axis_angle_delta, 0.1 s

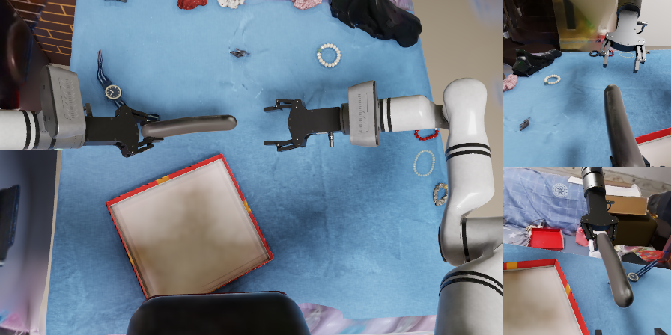R 408 -138 184, 11 83 -54, 98 1 21, 60. L 397 87 179, 22 -79 -58, -98 -20 -10, 25. Camera 142 1 851, 26 -14 -96, -4 -99 13

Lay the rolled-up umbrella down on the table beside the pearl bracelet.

right position: 0.2 0.4 -0.4; rotation: -0.64 0.08 0.76 2.7; gripper: 5.9
left position: -0.4 -0.8 0.2; rotation: -0.62 -0.30 -0.73 2.8; gripper: 0.0
